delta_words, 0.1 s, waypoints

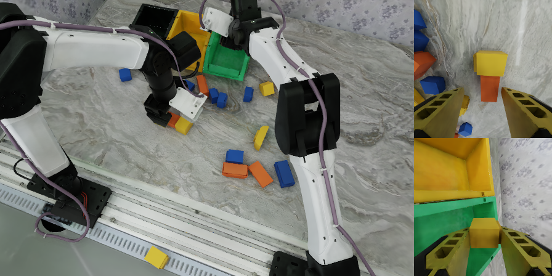R 69 615 656, -14 65 75, 31 -69 65, 42. L -99 662 408, 5 100 4, -44 6 -89, 58. Camera 704, 0 90 44, 100 0 0

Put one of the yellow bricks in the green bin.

R left 10 down 34 near 2 tipnear 1 ccw 1 close 11 L left 10 down 24 near 8 tipnear 2 tipleft 3 open 1
